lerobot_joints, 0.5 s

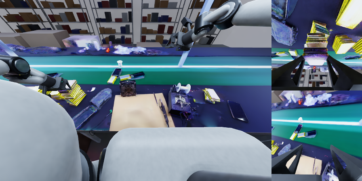R joints -100 53 -82 -85 122 33 7, 596 -176 335, 70 33 -63, 23 -94 -24, 85. L joints -76 85 -79 -81 -95 -43 14, 416 514 151, 42 3 -91, -8 100 -1, 60. Torso joints 520. Base. Camera 65 61 494, 70 -1 -72, -1 -100 0
{"right_j1.pos": -99.7, "right_j2.pos": 53.4, "right_j3.pos": -81.5, "right_j4.pos": -84.6, "right_j5.pos": 121.8, "right_j6.pos": 32.7, "right_j7.pos": 7.3, "right_grip.pos": 94, "left_j1.pos": -75.5, "left_j2.pos": 84.5, "left_j3.pos": -79.4, "left_j4.pos": -80.9, "left_j5.pos": -95.1, "left_j6.pos": -42.6, "left_j7.pos": 14.4, "left_grip.pos": 67, "t1.pos": 520.0, "forward.pos": 0.0, "left.pos": 0.0, "turn_left.pos": 0.0}

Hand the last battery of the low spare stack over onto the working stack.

{"right_j1.pos": -99.7, "right_j2.pos": 53.4, "right_j3.pos": -81.5, "right_j4.pos": -84.6, "right_j5.pos": 121.8, "right_j6.pos": 32.7, "right_j7.pos": 7.3, "right_grip.pos": 95, "left_j1.pos": -69.5, "left_j2.pos": 86.9, "left_j3.pos": -72.9, "left_j4.pos": -83.7, "left_j5.pos": -95.3, "left_j6.pos": -42.3, "left_j7.pos": 14.2, "left_grip.pos": 21, "t1.pos": 520.0, "forward.pos": -0.1, "left.pos": 0.0, "turn_left.pos": 0.0}
